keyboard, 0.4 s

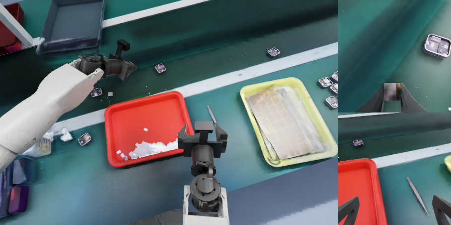R 57 548 212, 5 38 92, 100 -2 -5, 89. L -202 627 525, 47 69 55, 77 -1 -64, 20. Camera 677, -7 90 43, 100 7 0

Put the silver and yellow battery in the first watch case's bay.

L> d66 f3 s3 k1 e17 j1 x11
